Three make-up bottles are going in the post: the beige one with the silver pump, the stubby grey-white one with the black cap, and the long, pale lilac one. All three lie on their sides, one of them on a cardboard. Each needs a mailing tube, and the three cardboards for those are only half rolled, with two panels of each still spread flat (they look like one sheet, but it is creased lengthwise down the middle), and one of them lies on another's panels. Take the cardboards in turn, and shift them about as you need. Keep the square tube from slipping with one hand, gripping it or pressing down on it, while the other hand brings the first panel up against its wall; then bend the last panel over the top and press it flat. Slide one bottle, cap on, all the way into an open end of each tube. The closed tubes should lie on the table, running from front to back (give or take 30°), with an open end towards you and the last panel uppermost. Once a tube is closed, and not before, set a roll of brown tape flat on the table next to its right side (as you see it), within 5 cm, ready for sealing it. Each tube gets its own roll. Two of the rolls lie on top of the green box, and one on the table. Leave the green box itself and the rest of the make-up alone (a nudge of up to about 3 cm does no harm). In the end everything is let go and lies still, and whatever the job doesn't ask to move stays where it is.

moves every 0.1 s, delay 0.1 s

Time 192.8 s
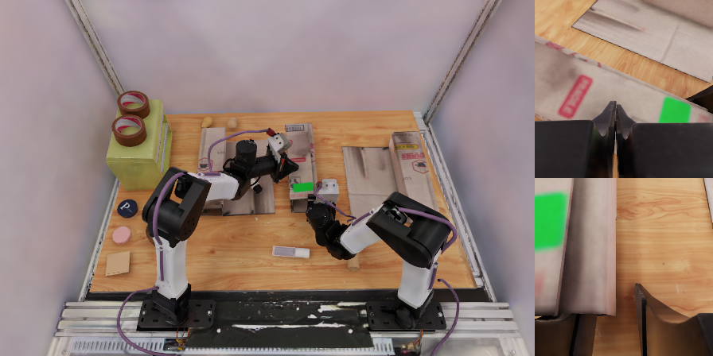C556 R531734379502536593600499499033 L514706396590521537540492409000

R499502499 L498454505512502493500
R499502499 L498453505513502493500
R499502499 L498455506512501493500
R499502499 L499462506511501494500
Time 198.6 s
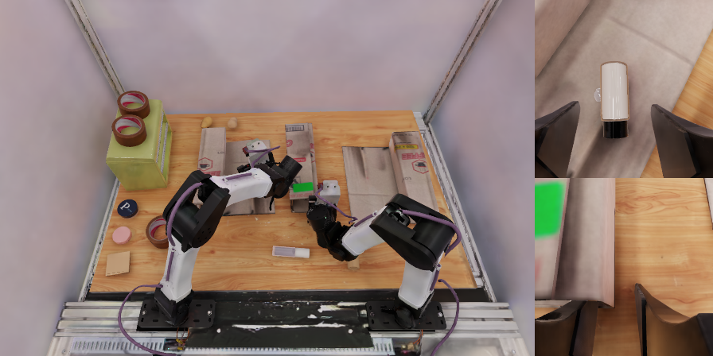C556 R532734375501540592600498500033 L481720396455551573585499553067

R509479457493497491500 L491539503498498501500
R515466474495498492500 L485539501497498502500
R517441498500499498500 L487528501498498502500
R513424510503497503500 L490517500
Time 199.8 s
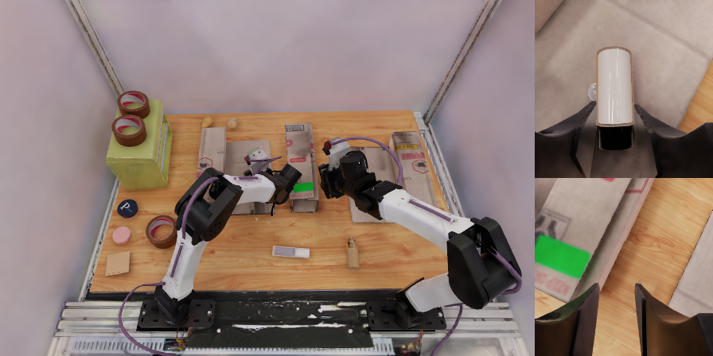C556 R534708385464561571588498547033 L480731398453550572584499555033

R452484572502461503500 L495494494495501502490
R446487568505465503500 L493483492493501504490
R451488558508472503500 L496469485495503502490
R460488552511480503500 L502454480499505498490
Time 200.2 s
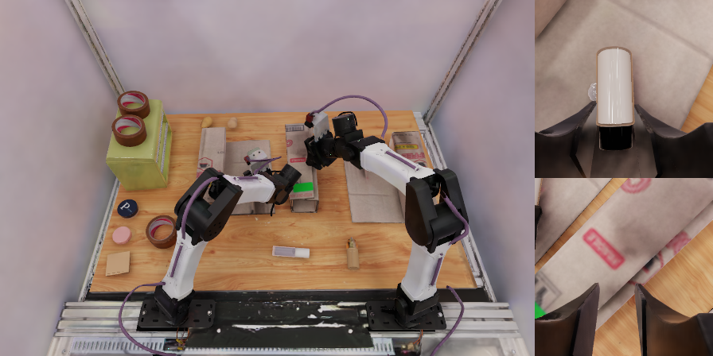C556 R522710407441564550567504574033 L479731397452551571583502555032

R477489535512487503500 L504452457501509497490
R489489525512493503500 L502454435501513498490
R501493514510497503500 L506462419500517499490
R508501511509499502500 L508468418500518499490
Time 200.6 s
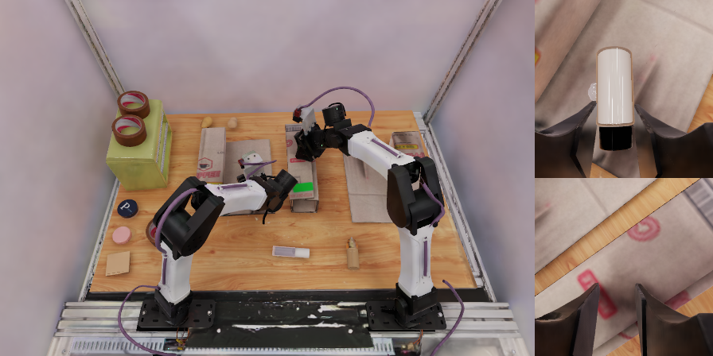C556 R516712414434562542556504583033 L476723387455552573586504551032

R512508506507501501500 L525472429502519496490
R518515501503503499500 L538476436503520493490
R517514502501504498500 L558485449503522493490
R513513502499504497500 L568494457502524494490
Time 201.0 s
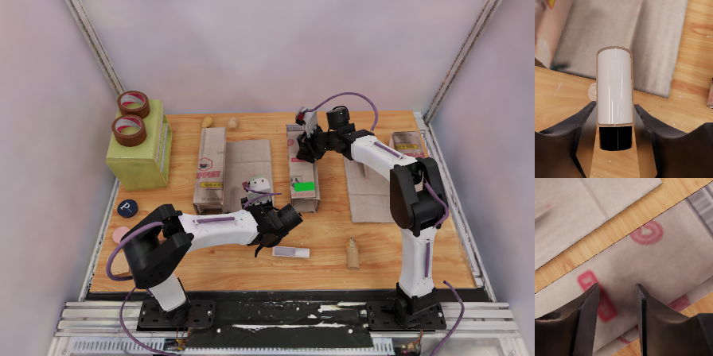C556 R516712414429556543553501585033 L484715359476553582597504526032

R512512503498505496500 L570507480502519495490
R512514502497505495500 L574517499501515496490
R512514502497505495500 L573523515501510497490
R512514502497505495500 L573523521501509496490
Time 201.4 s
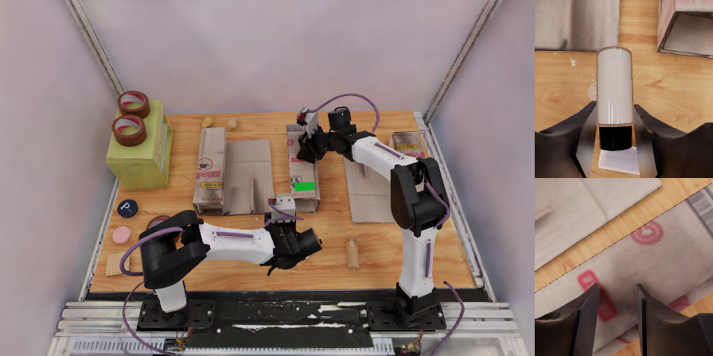C556 R516712414429555543552501585033 L499719351491552585600504508032

R512513502498505495500 L560513517501507495490
R511512502498504496500 L547505513501505494490
R511512502498504496500 L532495509501503494490
R511512502498504496500 L523490506501502494490
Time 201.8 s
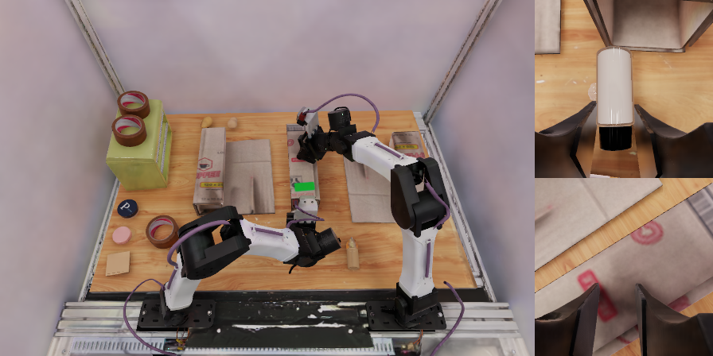C556 R516712414429555543552501585033 L514729356495553585600507502032

R511512502498504496500 L518489504501502494490
R511512502498504496500 L516490503501502495490
R511512502498504496500 L515490503501502495490
R511512502498504496500 L515491502500501495490
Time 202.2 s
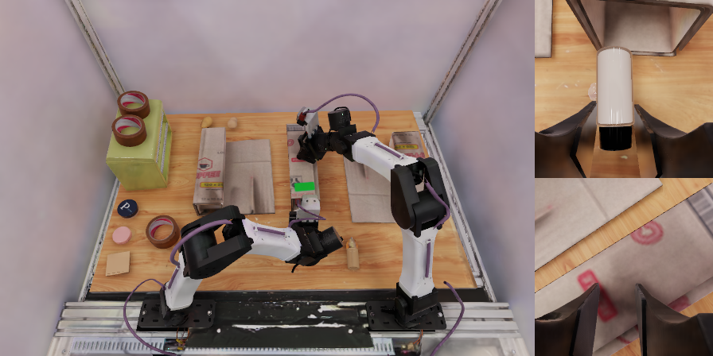C556 R516712414429555543552501585033 L516729357496552585600506501032

R511512502498504496500 L513492502500501496490
R511512502498504496500 L510493502500501497490
R511512502498504496500 L504498500
R511512502498504496500
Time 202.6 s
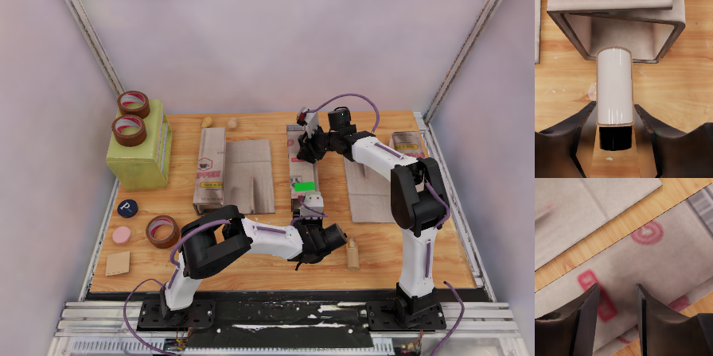C556 R516712414429555543552501585033 L519727358499552585600502500032

R511512502498504496500
R511512502498504496500
R511512502498504496500 L507496513504499499490
R511512502498504496500 L515492526507499498490
R511512502498504496500 L514493536511498497490
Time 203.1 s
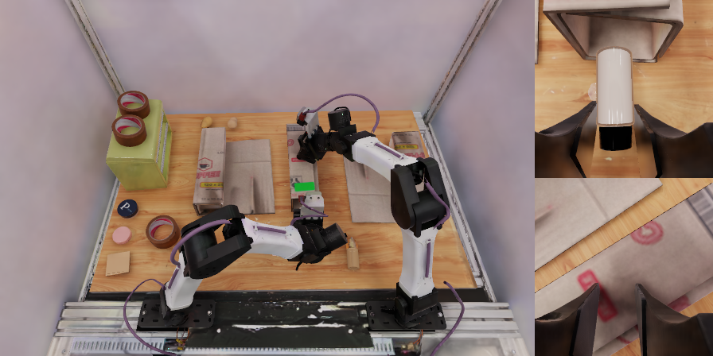C556 R516712414429555543552501585033 L520727358500552585600502499032

R511512502498504496500 L508493541513498498490
R511512502498504496500 L499499537512498500490
R511512502498504496500 L495503533511498501490
R510512502498504496500 L490507526508497502490
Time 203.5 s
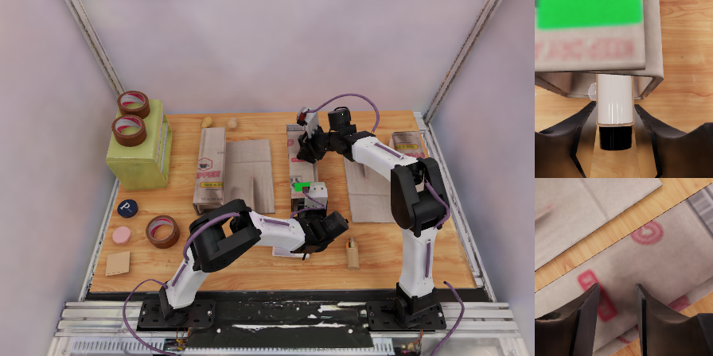C556 R516712414429555543552501585033 L524727369501546589600499499032

R511512502498504496500 L486511520506496503490
R511512502498504496500 L487508513504496503490
R511512502498504496500 L490504507504497502490
R511512502498504496500 L491501502503498502514
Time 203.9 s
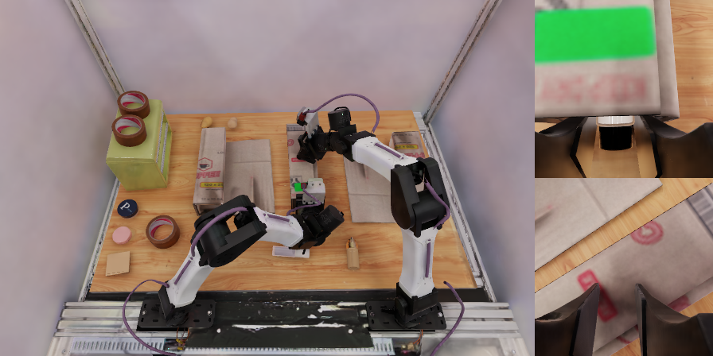C556 R516712414429555543552501585033 L523730375499543590600500500032

R511512502498504496500 L492500501503498501511
R511512502498504496500 L491501500502497502511
R510512502498504496500 L491502500502497502500
R510512502498504496500 L492502499501498502500
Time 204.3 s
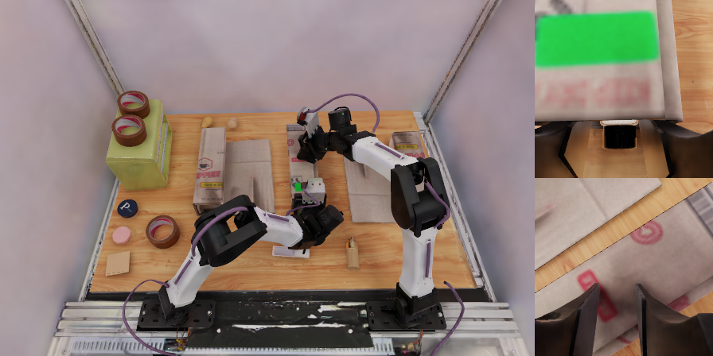C556 R517712414429555543552501585033 L522730376499541591600500501043

R510512502498504496500 L494502499
R510512502498504496500 L491504489501497501500
R510512502498504496500 L489504480501495501500
R510512502498504496500 L493504468500496500500
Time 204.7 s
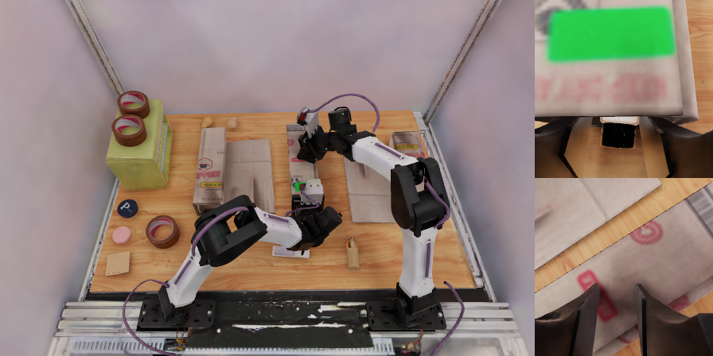C556 R517712414429555543552501585033 L521730375497540592600502503043

R510512502498504496500 L500502458499499499500
R510511502498504496500 L504499460499501499500
R509511502498504496500 L507494468500502498500
R509512502498504496500 L504492480
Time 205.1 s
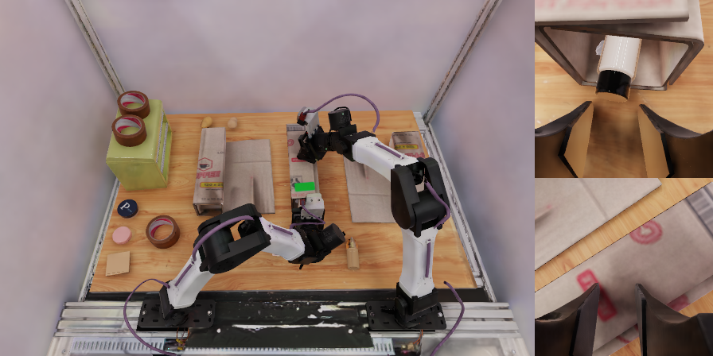C556 R517712414429555543552501585033 L520733365495539592600504504043

R510512502498504496500 L501492490
R510512502498504496500 L499492495499500498471
R509512502498504496500 L499492496499500498471
R509512502498504496500 L500492496499500498479
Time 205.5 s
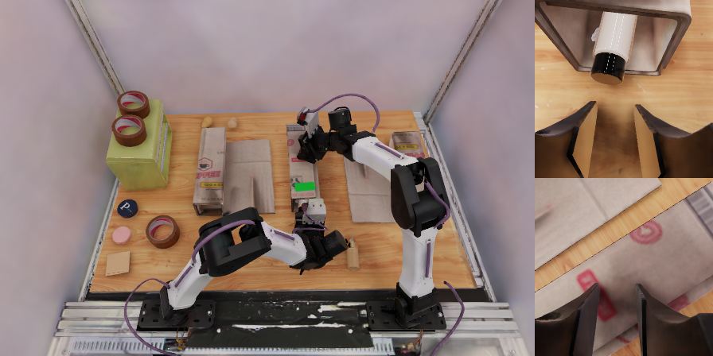C556 R517712414429555543552501585033 L521733362496539592600504503025

R510512502498504496500 L501492496
R510512502498504496500 L502492497
R509512502498504496500 L503494497
R509511502498504496500 L503497498
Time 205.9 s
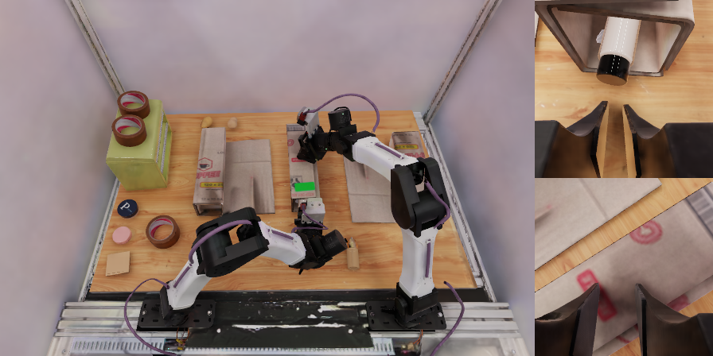C556 R517712414429555543552501585033 L520732362495539592600503504014

R509512502498504496500 L507497508500503499500
R509512502498504496500 L510496519500504499500
R509512502498504496500 L509494531502504499500
R510512502498504496500 L507494539503503499500
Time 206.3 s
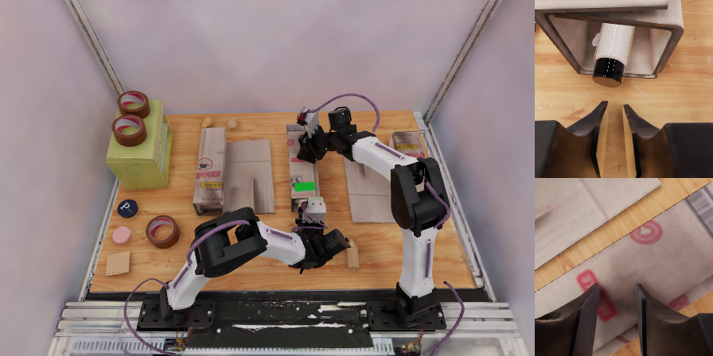C556 R517712414429555543552501585033 L521731362497539592600502503014

R510511502498504496500 L503495542505501499500
R510512502498504496500 L502498540505501500500
R509512502498504496500 L503505529504501501500
R509511502498504496500 L502512521502502502500
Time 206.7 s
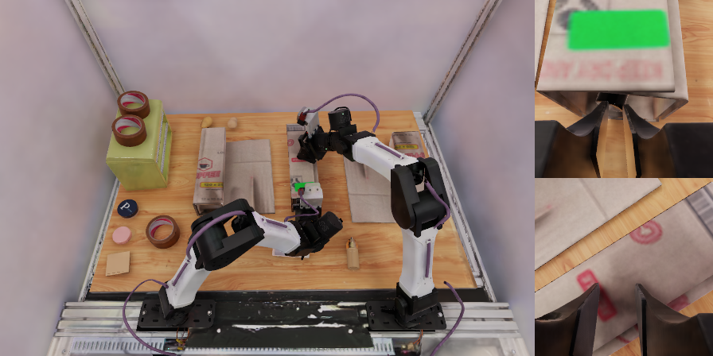C556 R517712414429555543552501585033 L520727372496535594600500504014

R512508498495504495500 L504514513501502503500
R514504494492503494500 L505512509500502502500
R515487497493503494500 L504511507
R514470500496503495500 L504511507
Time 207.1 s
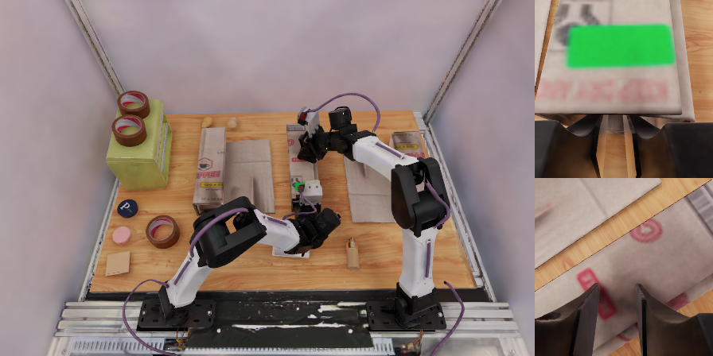C556 R518712413430557542553502585033 L520727376496533594600501504014

R509463505500503497500 L498516494494500503500
R503457511505502500500 L491522482488499505500
R497457514509501503500 L494513469486499504500
R494458517512500504500 L500500461487500501500
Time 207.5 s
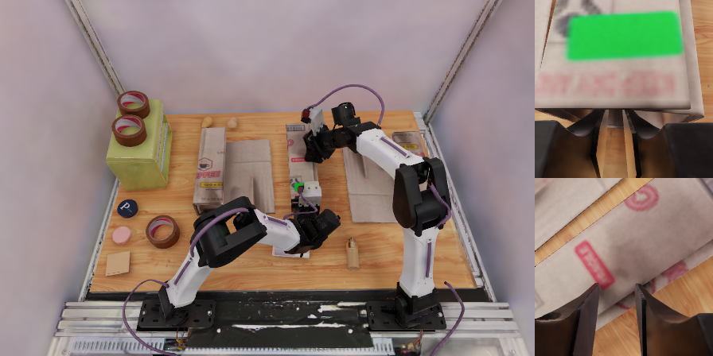C556 R523712411435566538556507582033 L519729375494535593600503505014

R492461518513499505500 L510486462491502497500
R491460519514499505500 L516475468495503494500
R491459519514499505500 L512479482497501494500
R491459520514499505500 L506488492498500496500
